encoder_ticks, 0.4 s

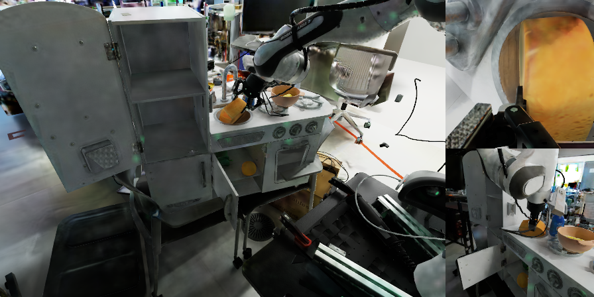R joints -26 44 25 -95 5 159 -125, 790 -25 307, 46 26 -85, -81 -26 -52, 49. Camera 97 538 744, 66 -46 -59, -58 -82 -1
1747,2548,2338,969,2108,3853,624,49

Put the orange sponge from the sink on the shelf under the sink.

1739,2438,2359,944,2124,3769,659,8
